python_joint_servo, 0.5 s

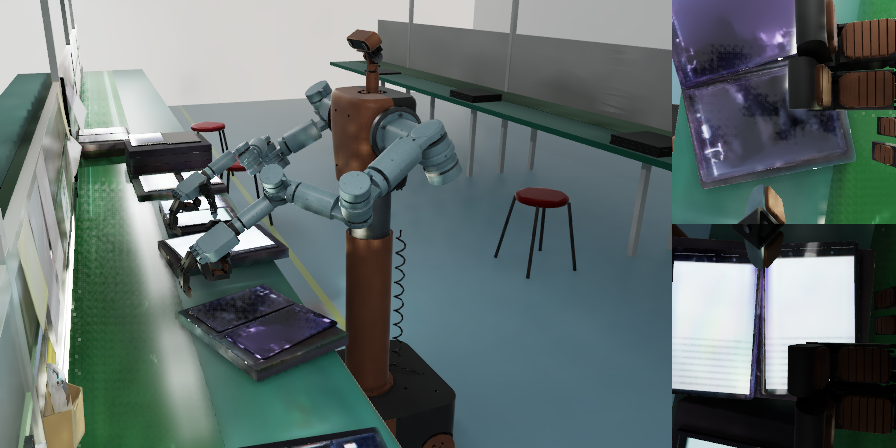R joints 148 -71 13 85 5 -59 -109, 516 -220 140, -44 8 -90, -86 27 44, 111, tips -77 -53 120, -109 -178 111, -84 -190 107, -14 -82 62, 5 -92 52. L joints -152 -72 -29 77 -8 -67 119, 564 231 141, -41 -17 -89, 78 45 -44, 111, tips -79 59 117, -102 181 108, -79 196 103, -12 83 62, 8 92 54. Torso joints 137. Base. Camera 859 1808 858, -36 -87 -34, -93 38 0
right.servo_j([2.585, -1.246, 0.221, 1.491, 0.090, -1.027, -1.899])
right.gripper.move(0.111)
right.move_thumb(-0.077, -0.053, 0.120)
right.move_index(-0.109, -0.178, 0.111)
right.move_middle(-0.084, -0.190, 0.107)
right.move_ring(-0.014, -0.082, 0.062)
right.move_little(0.005, -0.092, 0.052)
left.servo_j([-2.645, -1.255, -0.515, 1.348, -0.145, -1.167, 2.078])
left.gripper.move(0.111)
left.move_thumb(-0.079, 0.059, 0.117)
left.move_index(-0.102, 0.181, 0.108)
left.move_middle(-0.079, 0.196, 0.103)
left.move_ring(-0.012, 0.083, 0.062)
left.move_little(0.008, 0.092, 0.054)
torso.move(0.137)
base.move(0.000, 0.000, 0.000)

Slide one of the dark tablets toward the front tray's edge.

right.servo_j([2.536, -1.312, 0.202, 1.155, 0.006, -0.741, -1.855])
right.gripper.move(0.113)
right.move_thumb(-0.076, -0.053, 0.120)
right.move_middle(-0.084, -0.190, 0.108)
right.move_little(0.005, -0.092, 0.053)
left.servo_j([-2.547, -1.357, -0.618, 1.014, -0.011, -0.868, 2.142])
left.gripper.move(0.113)
left.move_thumb(-0.078, 0.059, 0.117)
